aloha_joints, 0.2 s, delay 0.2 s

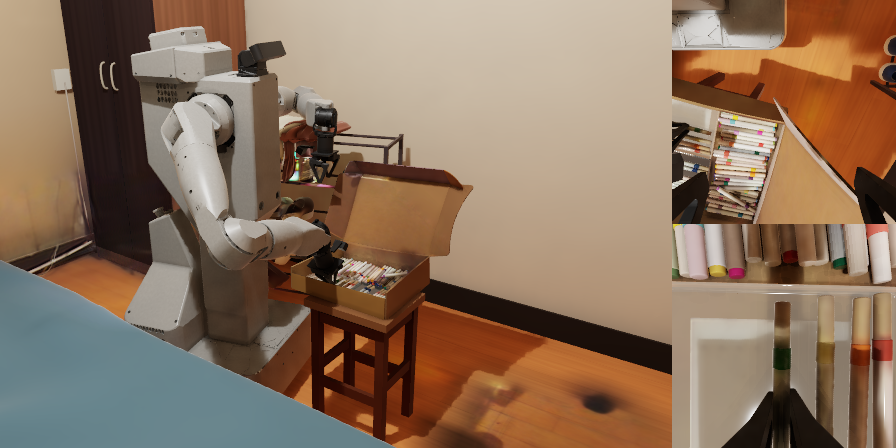R joints -52 -42 99 116 -62 -50 -15, 337 28 20, 10 38 -92, 96 -28 -1, 10. L joints -52 81 44 -154 -8 -33 90, 219 268 301, -3 -4 -100, 0 100 -4, 89. Camera 973 -1649 877, -33 88 -34, 94 35 0
[-0.909, 1.407, 0.767, -2.692, -0.139, -0.577, 1.573, 0.99, -0.913, -0.729, 1.733, 2.032, -1.079, -0.880, -0.254, 0.11]

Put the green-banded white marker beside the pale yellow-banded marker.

[-0.909, 1.407, 0.767, -2.692, -0.139, -0.577, 1.573, 0.99, -0.912, -0.730, 1.733, 2.033, -1.069, -0.869, -0.265, 0.00]
